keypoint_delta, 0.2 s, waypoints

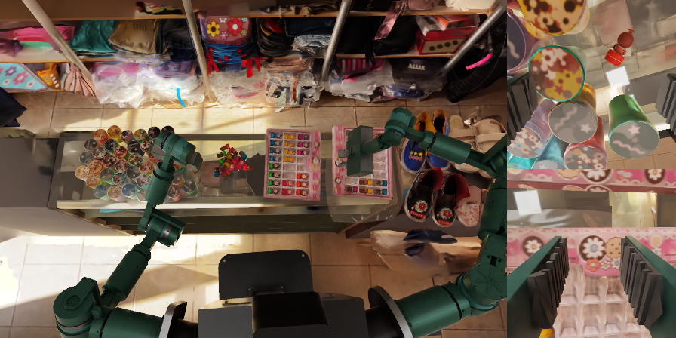R 309 1171 407, -21 97 14, 6 -13 99, 34. L -254 1170 388, -1 100 8, 95 4 -31, 80. Camera 1272, -1 95 30, 100 1 0

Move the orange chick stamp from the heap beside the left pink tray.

R500500500500501495500500504 L538504522480503466496497503
